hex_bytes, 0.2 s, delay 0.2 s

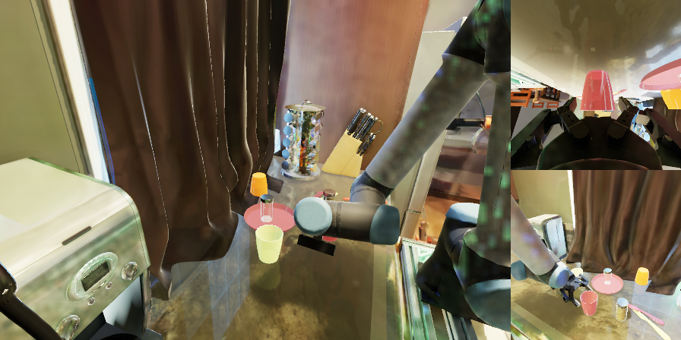R 230 433 635, 40 55 74, -88 1 47, 85. Camera 504, 0 39 92, 100 -1 0

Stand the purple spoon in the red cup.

7EF802766800800800000
